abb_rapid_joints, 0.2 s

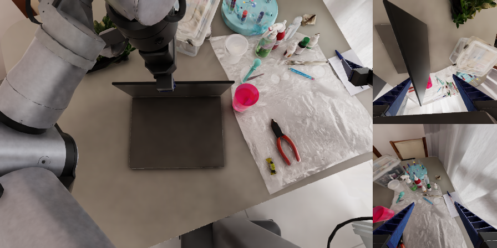R joints -10 -7 -8 -138 -15 87 -93, 437 -221 200, 80 12 -58, 14 -99 -1, 103. L joints -53 58 -23 -101 74 101 -43, 420 226 215, 13 -10 -99, 99 2 13, 103. Camera 148 197 708, 26 0 -97, 0 -100 0
T_ROB_R: MoveAbsJ [-10.3,-6.5,-7.6,-138.2,-14.8,86.8,-93.3], vmax, fine, tool0;
T_ROB_R: g_MoveTo 103.4;
T_ROB_L: MoveAbsJ [-53.1,58.1,-22.7,-100.7,74.3,101.4,-43.4], vmax, fine, tool0;
T_ROB_L: g_MoveTo 103.4;

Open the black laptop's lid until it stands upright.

T_ROB_L: MoveAbsJ [-60.9,56.3,-28.0,-88.6,74.7,99.5,-38.4], vmax, fine, tool0;
